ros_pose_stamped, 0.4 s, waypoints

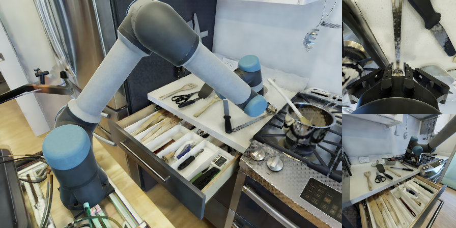R 777 -195 70, 44 -10 -89, 23 97 0, 32. Camera -70 -500 618, 56 60 -58, 72 -69 -2
pose: {position: {x: 0.7774, y: -0.1953, z: 0.0699}, orientation: {x: 0.112, y: 0.966, z: -0.026, w: 0.233}}
gripper: {position: 0.0315}

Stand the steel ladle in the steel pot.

pose: {position: {x: 0.7843, y: -0.2003, z: 0.0600}, orientation: {x: 0.111, y: 0.965, z: -0.026, w: 0.235}}
gripper: {position: 0.0314}
